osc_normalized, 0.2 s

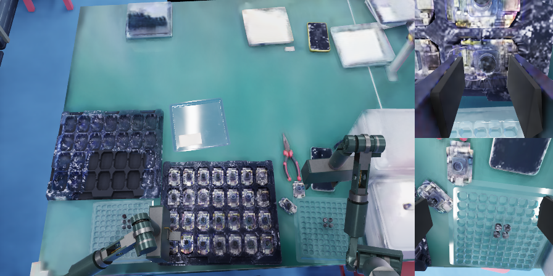R 426 -414 131, -1 1 -100, 3 -100 -1, 80. L 284 84 56, 0 -15 -99, -100 4 -1, 31. Camera 31 -48 1245, 46 -1 -89, -5 -100 -2

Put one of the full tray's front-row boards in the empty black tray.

[0.000, 0.000, 0.000, 0.000, 0.000, 0.000, -1.00, -0.007, -0.003, -0.001, -0.002, 0.004, -0.006, 0.22]
